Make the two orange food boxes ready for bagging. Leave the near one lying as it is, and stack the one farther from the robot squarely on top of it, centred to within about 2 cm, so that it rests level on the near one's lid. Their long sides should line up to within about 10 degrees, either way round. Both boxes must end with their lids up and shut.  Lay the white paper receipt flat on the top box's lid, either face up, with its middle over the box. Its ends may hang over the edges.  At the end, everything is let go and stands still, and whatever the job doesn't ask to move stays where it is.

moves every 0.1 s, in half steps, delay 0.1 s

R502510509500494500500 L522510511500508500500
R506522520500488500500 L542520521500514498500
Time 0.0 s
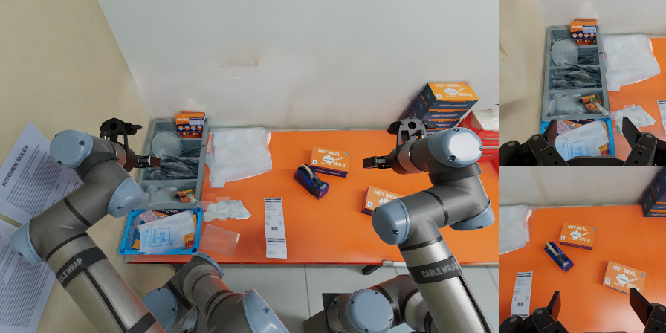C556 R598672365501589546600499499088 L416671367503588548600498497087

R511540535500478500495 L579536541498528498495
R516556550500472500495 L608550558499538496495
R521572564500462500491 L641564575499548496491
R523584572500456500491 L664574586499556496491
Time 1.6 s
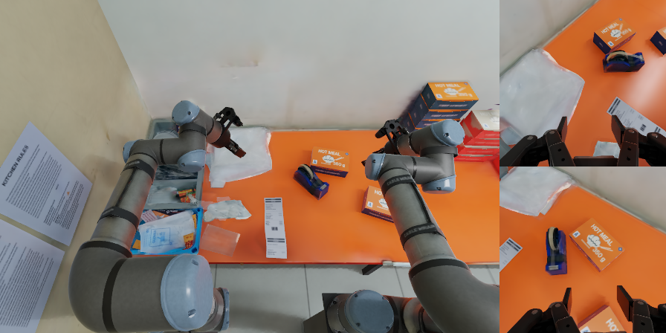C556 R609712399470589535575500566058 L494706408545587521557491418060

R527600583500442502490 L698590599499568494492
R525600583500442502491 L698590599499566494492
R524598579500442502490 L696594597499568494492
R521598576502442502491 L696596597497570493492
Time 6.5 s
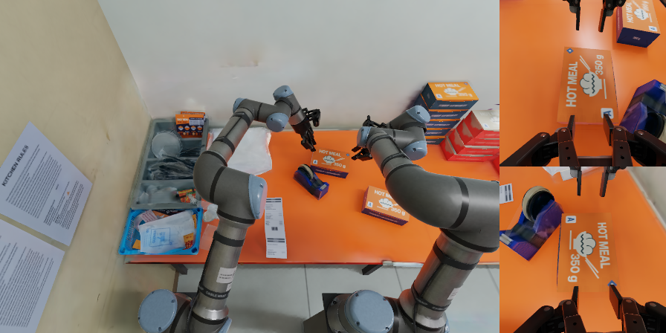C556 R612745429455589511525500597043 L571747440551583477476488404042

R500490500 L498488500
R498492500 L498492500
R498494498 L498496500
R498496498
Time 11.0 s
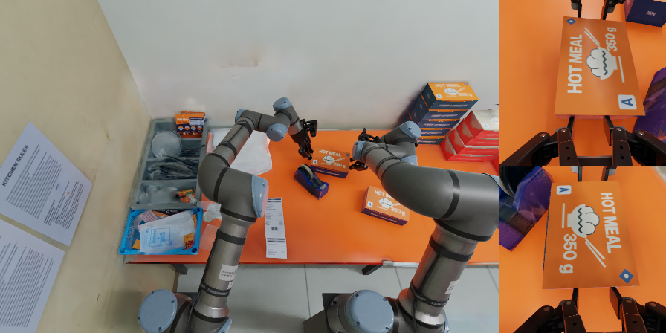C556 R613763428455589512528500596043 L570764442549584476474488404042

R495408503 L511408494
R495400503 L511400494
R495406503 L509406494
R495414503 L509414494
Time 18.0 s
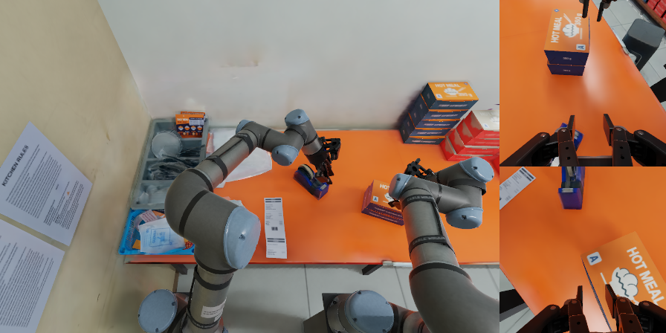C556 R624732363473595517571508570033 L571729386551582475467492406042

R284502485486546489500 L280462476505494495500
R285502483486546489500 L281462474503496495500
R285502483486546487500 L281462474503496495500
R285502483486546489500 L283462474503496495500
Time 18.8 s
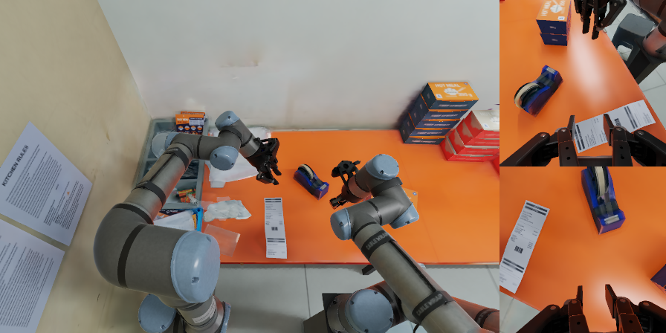C556 R572732360488599511592507538033 L518719381556580480471496404042

R295550483484546486500 L295466475505494495500
R305576483484544486500 L308468478503496495500
R330614484486540489500 L339474480503496497500
R350642486488536491500 L364478483
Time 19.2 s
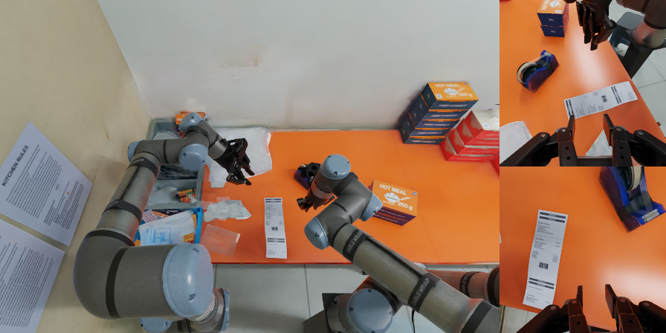C556 R548739359495600505598504519033 L494714379559579483473499404042

R382650489490530492500 L407484486
R408652489491526494500 L440490491
R433628490493520494500 L468496495
R451606492495516497500 L484500497
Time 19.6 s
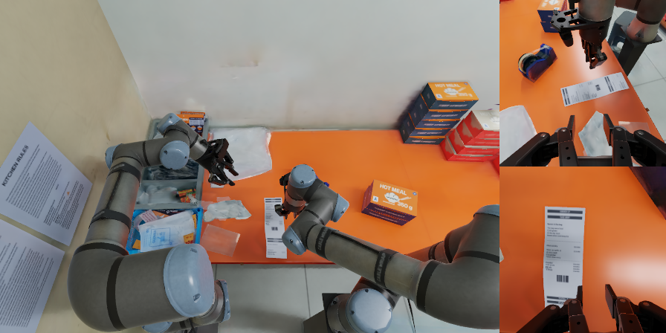C556 R535754358499600502600501508033 L483713377559579484474500404042

R469572493497510497500 L492500498
R481544494498506500500 L496502499
R491524496
R495512497
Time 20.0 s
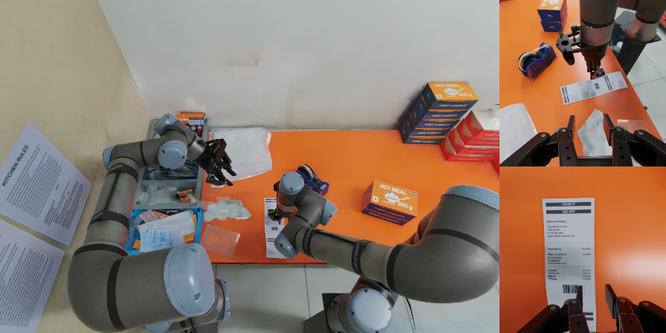C556 R531764358500600500600500502033 L482712377559579484474500404042

R498506498
R498504498
hold
hold
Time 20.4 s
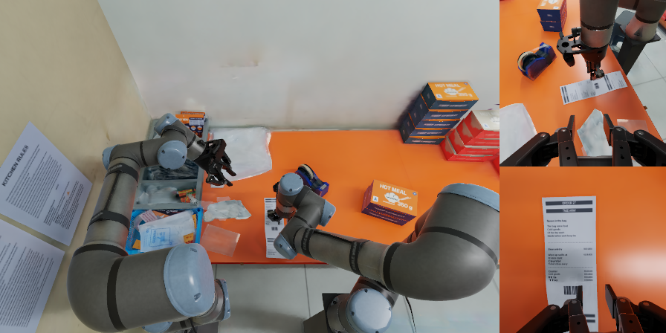C556 R530765357500600500600500502033 L482713377559579484474500404042

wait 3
R502510500
R504520501500504500500
R504532501
R504538501
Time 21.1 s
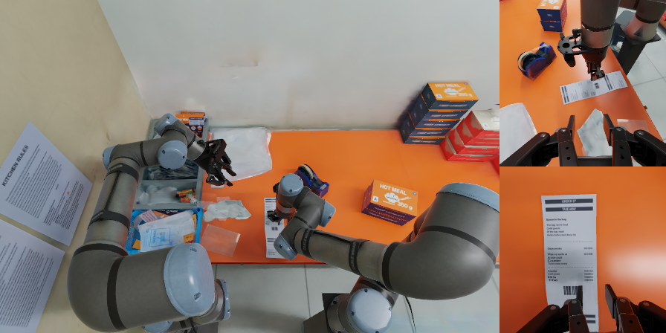C556 R530766357500600500600500502033 L482713377559579484474500404042

R502536500
R502532500
R502524500500500500485
R502516500500500500485
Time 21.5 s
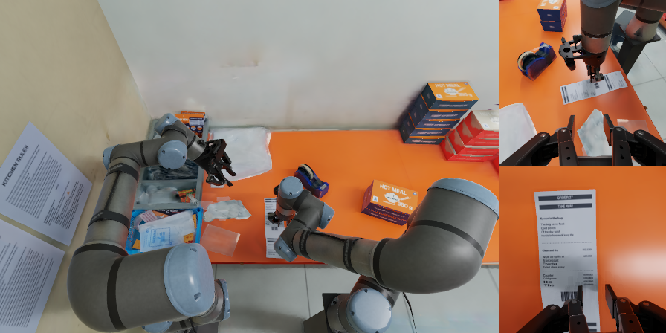C556 R531770357500600500600500501033 L482713377559579484474500404042

R502510502500500498468
R500504502500500498468
R500502502500500500481
R500502502500500500483
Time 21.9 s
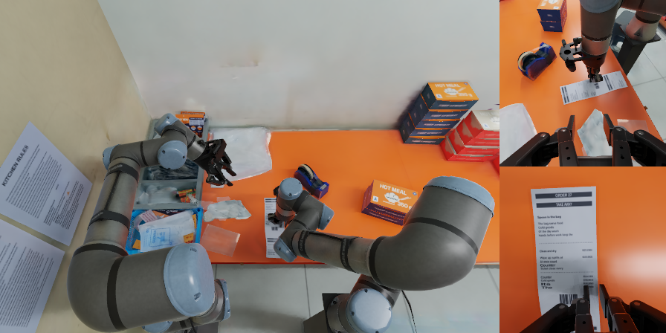C556 R531772357500600500600500501009 L482713377559579484474500404042

R500500502500500500492
R500498502500500500492
R500476502500498500492
R500454502500496500492
R504418499500490500492
R508386500500488500492
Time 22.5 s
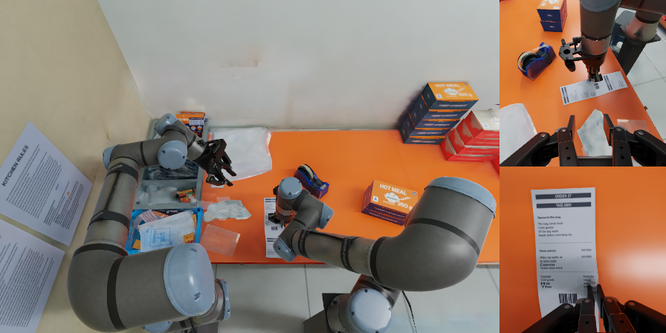C556 R531770357500600500600500501009 L482713377559579483474500404042

R526354495500482500492
R540330492500478500492
R568320488500462500492
R591318485500448500492
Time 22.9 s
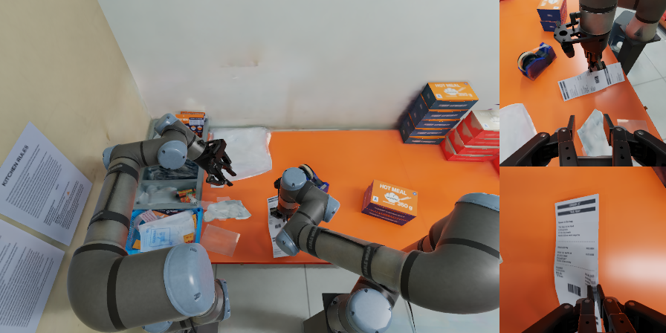C556 R533754357500600500600500508009 L482713377559579483474500404042

R619330480500436500492
R640342477500430500492
R655354472500426500492
R666364470500426500492
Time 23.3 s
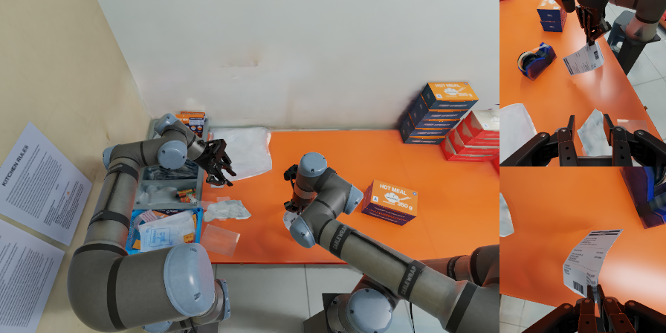C556 R546734355500600500595500532009 L482713377559579483474500404042

R668374470500428500492
R666380470500430500492
R649396472500438500492
R632408475500444500492
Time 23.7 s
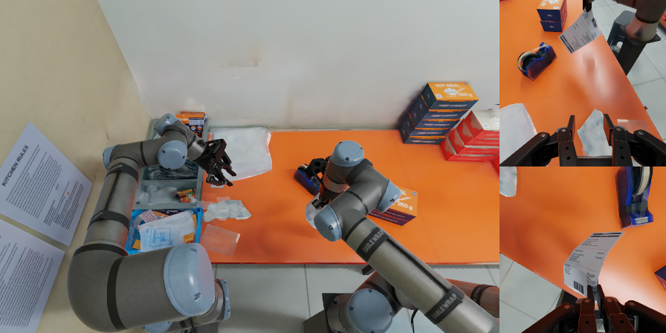C556 R565718352501600500581500559009 L482713377559579484474500404042

R594434481500460500492
R560458486500474500492
R535476491500486502492
R517488496500494502492
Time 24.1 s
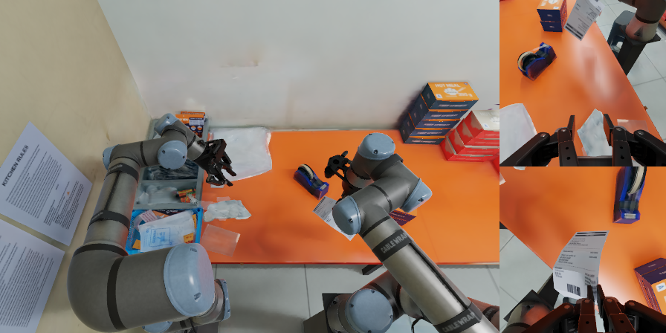C556 R578709350501600500569500573009 L482713377559579484474500404042

R509494498
R502496498
hold
hold
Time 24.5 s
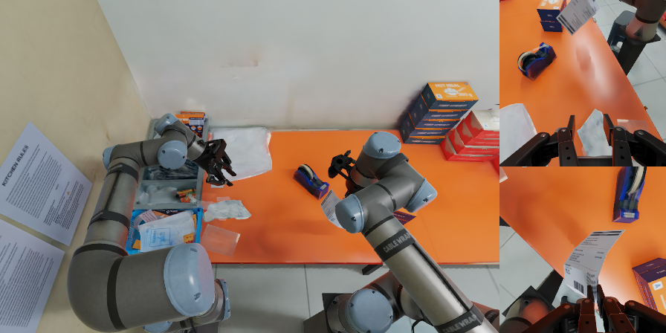C556 R579708350500600499567501574009 L482713377559579484474500404042

hold
hold
hold
R516502499500496498492
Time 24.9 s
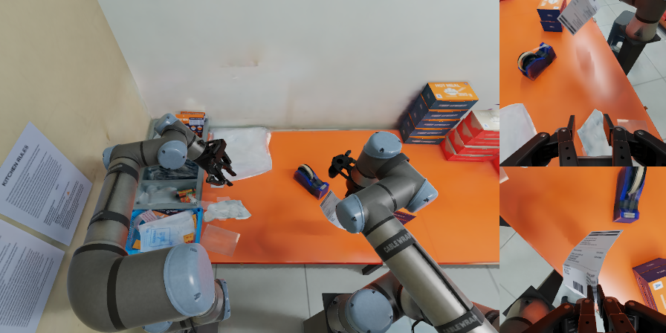C556 R579708350500600499567501574009 L482713377559579484474500404042

R533502497500494498492
R566504496500486498492
R595506494500482500492
R631508491500474500492
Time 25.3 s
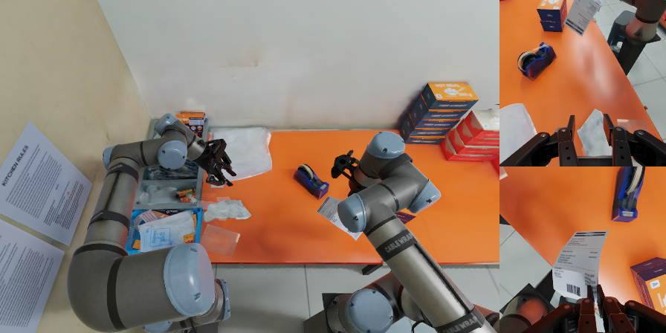C556 R583708350500600500565500576009 L482713377559579484474500404042

R658508489500468500492
R678508489500464500492
R689508487500462500492
R695512495500460500492
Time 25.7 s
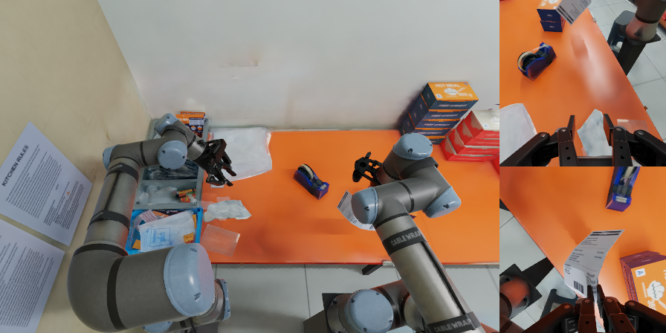C556 R603709349500600500554500584009 L482713377559579484474500404042

R696514501500458500492
R676534536500466500492
R655554568500476500492
R624572600500486500492
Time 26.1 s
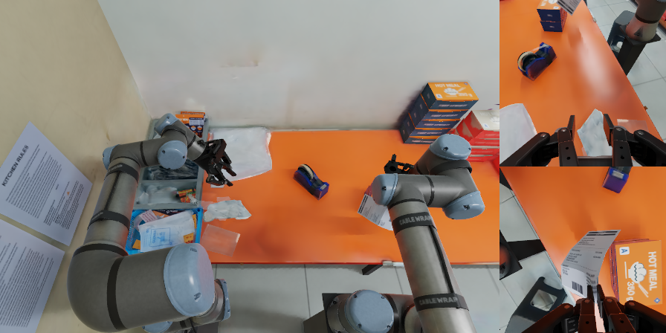C556 R625711351500600500540500592009 L482713377559579484474500404042

R600584624500492500492
R579586627
R566584624
R555586616
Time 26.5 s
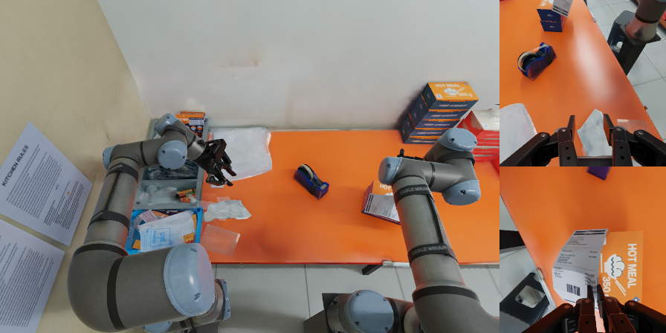C556 R635719363500600500538500593009 L482713377559579484474500404042

R550586611
R541592595
R536596581
R526590561
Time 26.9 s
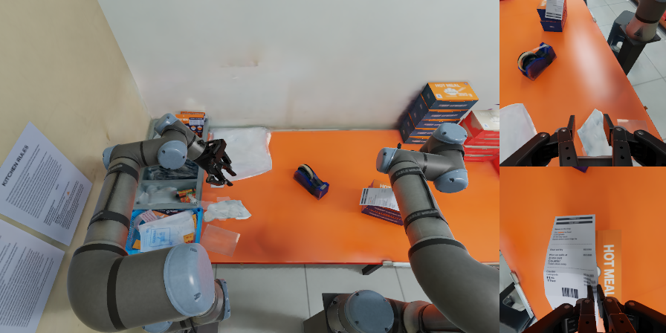C556 R641729376500600500537500593009 L482713377559579484474500404042

R519582545
R512560529
R509540516
R505526505
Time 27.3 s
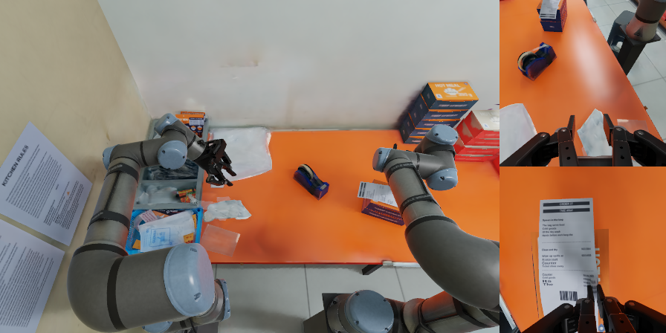C556 R644739383500600500537500593009 L482713377559579484474500404042

R504514501
R502510498
R502506498
R500504498
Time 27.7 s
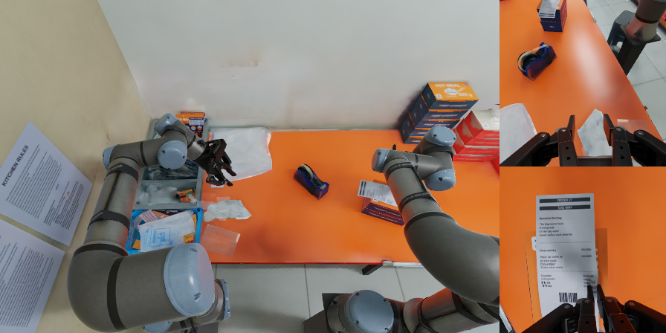C556 R644741383500600500537500593009 L482713377559579484474500404042

hold
hold
hold
hold
R500498500500500500517
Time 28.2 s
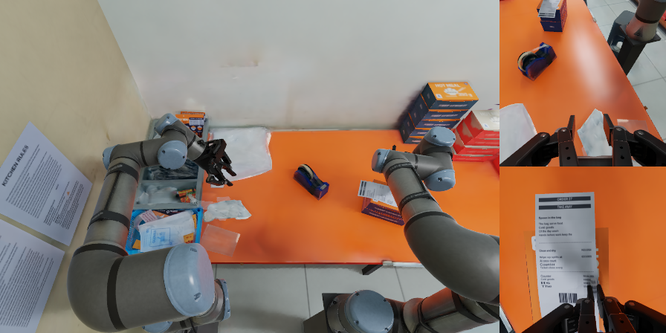C556 R644741383500600500537500593009 L482713377559579484474500404042

R500498500500500500517
R500494500500500500532
R500492500500500500532
R502478502500500500525
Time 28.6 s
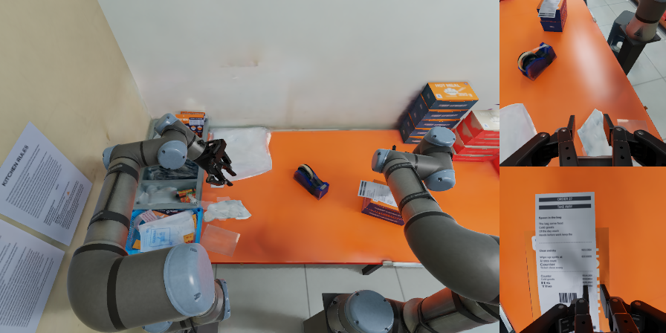C556 R644741383500600499537501593022 L482713377559579484474500404042

R503462507500500498518
R504438511502500498511
R505418515502500498510
R508394522502500500516
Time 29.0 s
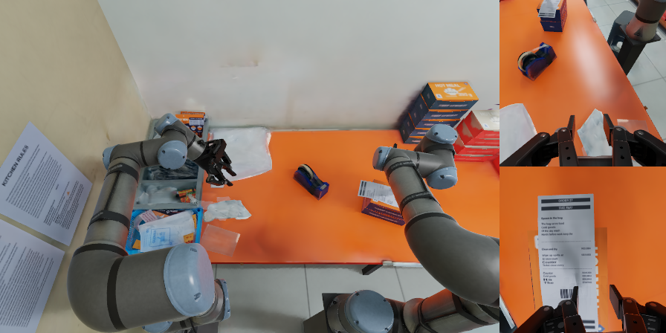C556 R644738383500600499537501593044 L482713377559579484474500404042

R510376529502500500516
R512372531500500500517
R513374534500500500517
R512392531500500500511
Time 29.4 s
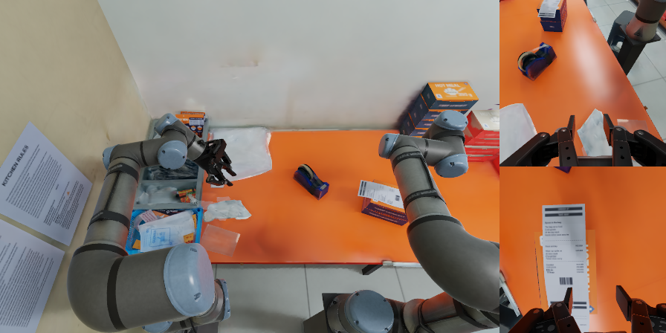C556 R646725386500600499537501593060 L482713377559579484474500404042

R511408527502500500511
R508438520
R505462513
R502478509
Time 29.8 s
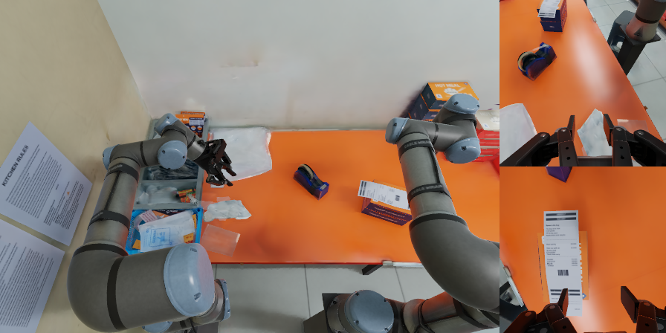C556 R647713389500600500537500593071 L482713377559579484474500404042

R501488504
R500494502
hold
hold
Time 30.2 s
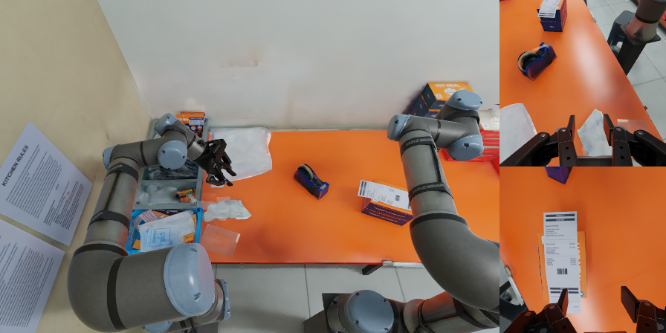C556 R647711390500600500537500593071 L482713377559579484474500404042

hold
hold
hold
hold
